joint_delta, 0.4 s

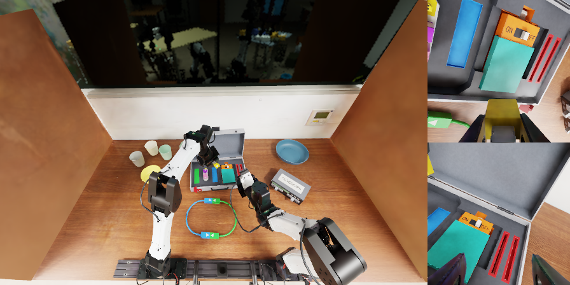R joints 25 79 22 41 9 -16, 362 -104 153, 92 27 -28, 35 -89 30, 46. L joints -21 122 119 -70 18 -50, 430 34 169, 14 -38 -91, 42 -81 40, 24. Camera -75 20 878, 68 2 -74, 1 -100 -2

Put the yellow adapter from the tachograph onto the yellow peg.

R493408559180674767501 L499547567468377630476
